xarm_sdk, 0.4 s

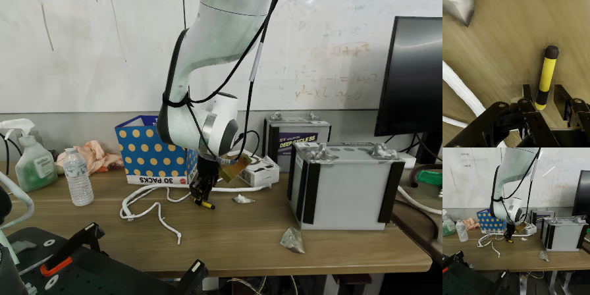R 539 90 21, 2 26 -97, -100 9 0, 32. Camera -3 -250 425, 84 42 -34, 44 -90 -1
arm.set_servo_cartesian([538.6, 89.9, 21.0, 180.0, 14.9, -95.4])
arm.set_gripper_position(305)

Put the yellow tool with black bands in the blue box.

arm.set_servo_cartesian([535.4, 89.7, 22.1, 180.1, 14.9, -95.2])
arm.set_gripper_position(306)
